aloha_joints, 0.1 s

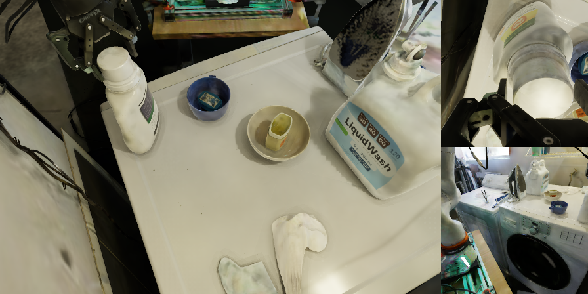R joints -33 24 10 -80 11 110 -71, 667 -245 203, 17 17 -97, -69 73 0, 72. Camera 1047 -65 595, -46 1 -89, 4 100 -1
[-0.581, 0.411, 0.183, -1.404, 0.200, 1.924, -1.243, 0.86]

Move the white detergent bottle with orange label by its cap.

[-0.587, 0.415, 0.187, -1.361, 0.203, 1.882, -1.247, 1.00]
